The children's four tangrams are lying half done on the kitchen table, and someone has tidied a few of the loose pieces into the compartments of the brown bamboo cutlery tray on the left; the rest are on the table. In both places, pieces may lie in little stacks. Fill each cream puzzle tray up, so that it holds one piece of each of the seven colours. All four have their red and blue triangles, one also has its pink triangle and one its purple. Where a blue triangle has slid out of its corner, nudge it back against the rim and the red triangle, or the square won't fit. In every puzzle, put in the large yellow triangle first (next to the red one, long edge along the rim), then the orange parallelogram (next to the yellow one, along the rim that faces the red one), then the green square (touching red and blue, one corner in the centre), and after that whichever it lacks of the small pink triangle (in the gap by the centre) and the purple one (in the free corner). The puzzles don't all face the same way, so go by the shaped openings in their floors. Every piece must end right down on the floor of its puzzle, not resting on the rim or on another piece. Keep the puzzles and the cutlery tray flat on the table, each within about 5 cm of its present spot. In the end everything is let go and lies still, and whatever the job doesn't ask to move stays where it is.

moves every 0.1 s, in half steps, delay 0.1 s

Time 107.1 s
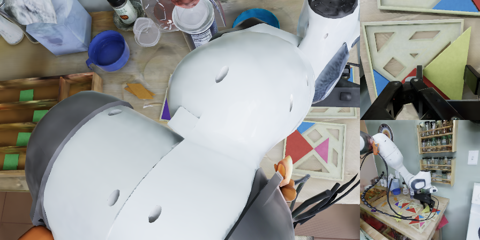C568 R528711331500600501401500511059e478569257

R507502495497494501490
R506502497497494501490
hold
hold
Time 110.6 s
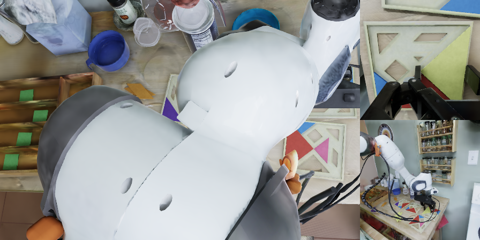C568 R529714331500600499400500508062e479571258

hold
R503500499
R505500498
R505500498
R508500498
R510500499
R512500499
R509500500
R506500501
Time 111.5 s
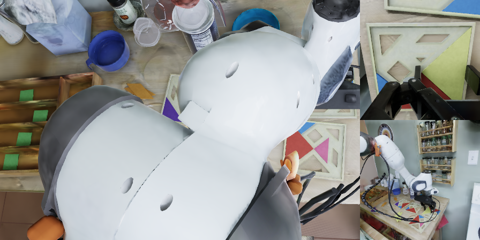C568 R530714330500600499400500509062e479571258

R504502500
R504504500
R504504500
R504504500
R504504500
R504504500
R504504500
R502504501
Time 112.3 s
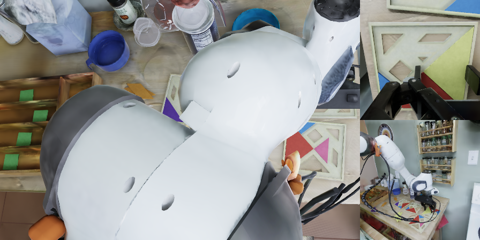C568 R530714330500600500400501508063e479571258

R500504500
R498504499
R498504499
R498504499
R498504499
R498504499
R498504499
R498496499
R498488499
R490478497500498500514
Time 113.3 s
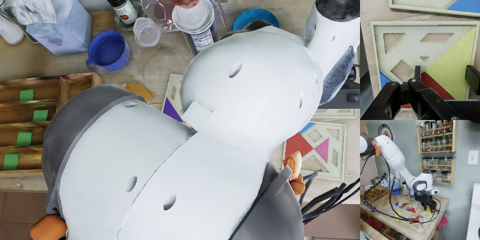C568 R531714331500600500400501508063e480571258

R480468494500496500514
R456458485500484500512
R433450477500472500500
R412444466500460500500
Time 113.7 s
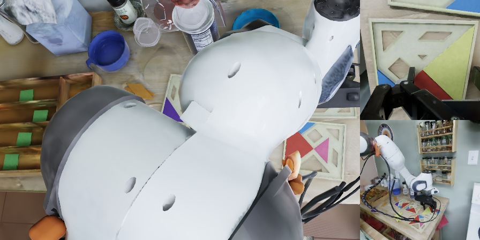C568 R529714331500600500400500504077e479571258

R403442457500452500500
R403444452499448497500
R407448450499446497500
R411454450502446496500
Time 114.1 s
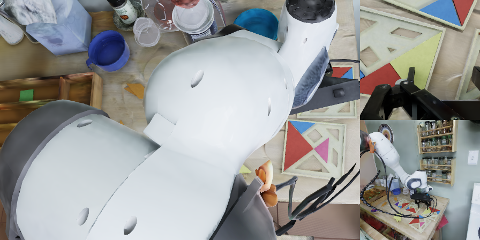C568 R517710328498600499402498480077e474566254

R415458452503446495500
R415462452503446495500
R416464453503446495500
R439468461503462495500
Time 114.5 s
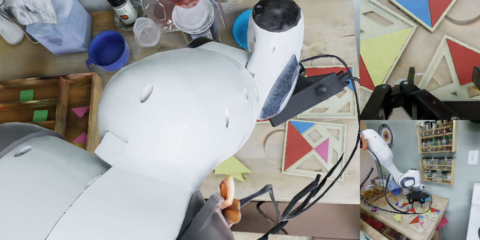C568 R504708324498600498412497453077e468562249

R445470463505468496500
R452472467505472496500
R454472468505474496500
R464474474504482493500
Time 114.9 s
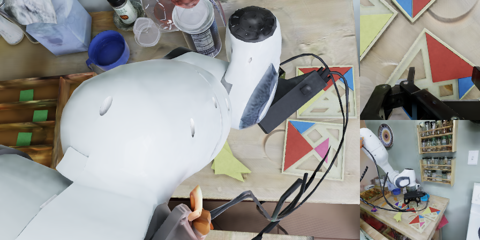C568 R496707321497600498421497438077e463559246

R469474477504486493500
R471474478504488493500
R473476479504488493500
R474476481503490495500
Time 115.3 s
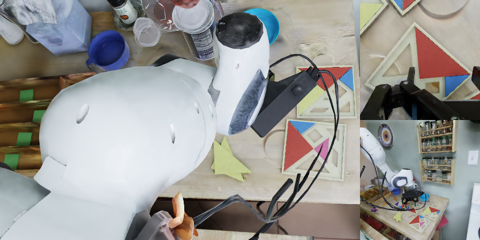C568 R492706319498600498426497432077e460558245

R477476483503492495500
R476476485505494496500
R476476485503494495500
R477476483504496493500
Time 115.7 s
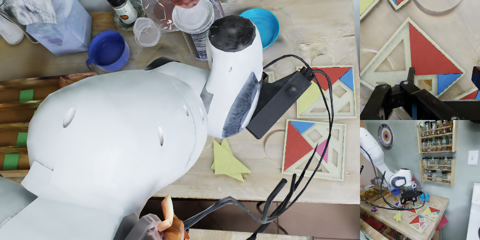C568 R489706318498600498429497429077e459557244

R483476486504496493500
R489476487504498493500
R492478489504500493500
R494478490505500496500
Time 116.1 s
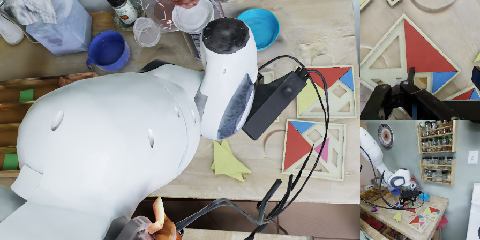C568 R487706317498600498430497428077e458557243

R494478490505500496500
R494478490503500495500
R496480491503500495500
R497482494
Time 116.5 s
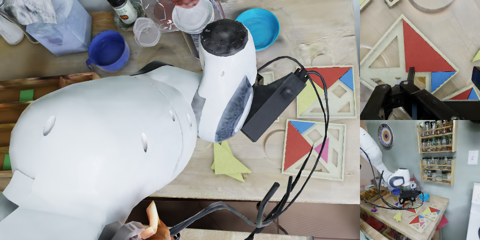C568 R487705317498600499430498428077e456556242

R499488497
R500496500
hold
R501504503
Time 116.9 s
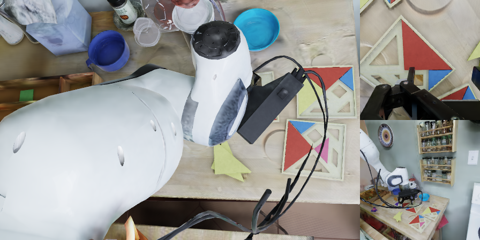C568 R486703316500600500431500428077e454555239

R501506503
R501504503
R501504503
R501504503
R501504503
R501504503
R501504503
R502502505
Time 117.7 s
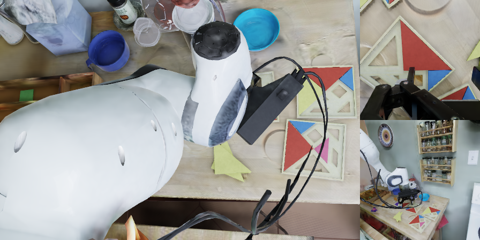C568 R486703316500600500430500428077e454555239

R502500505
R503500504
R503500504
Re499500502
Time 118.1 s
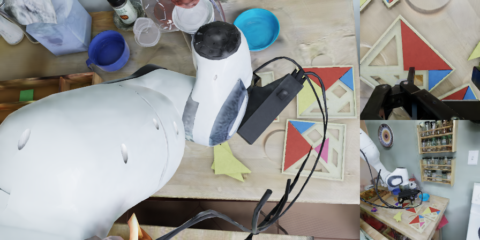C568 R486703316500600500430500429077e454555240

Re496500503
Re495500502
Re492500502
Re489500503
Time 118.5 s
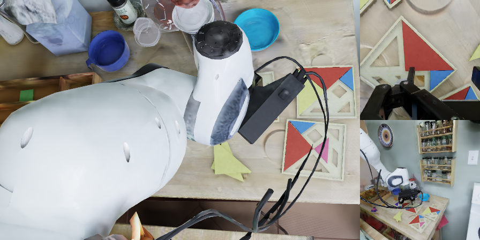C568 R487703316500600500430500429077e454556240

Re486500504
Re484500505
Re479500509
Re470502513
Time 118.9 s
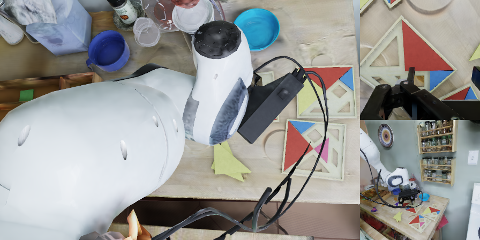C568 R487703316500600500430500429077e454556240

Re456502519
Re427504526
Re403510536
Re378516545
